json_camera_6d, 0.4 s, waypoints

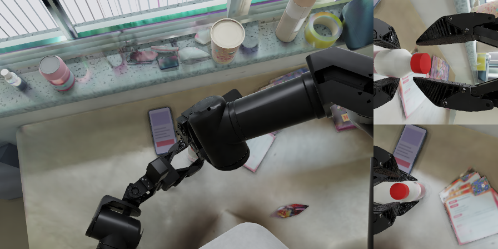R 20 62 907, -2 30 95, 58 78 -23, 45. L 33 76 971, 71 -48 51, 65 72 -23, 47. Camera 1021, 0 -30 -95
{"right": {"position": [0.020, 0.062, 0.907], "rotation": [0.815, -0.549, 0.188, 0.580, 0.781, -0.234], "gripper": 0.045}, "left": {"position": [0.033, 0.076, 0.971], "rotation": [0.260, -0.497, -0.827, 0.650, 0.724, -0.231], "gripper": 0.047}}

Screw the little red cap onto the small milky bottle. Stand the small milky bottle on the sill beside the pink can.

{"right": {"position": [0.027, 0.060, 0.908], "rotation": [0.488, -0.833, 0.261, 0.873, 0.465, -0.149], "gripper": 0.046}, "left": {"position": [0.033, 0.077, 0.970], "rotation": [0.264, -0.502, -0.823, 0.656, 0.720, -0.228], "gripper": 0.036}}
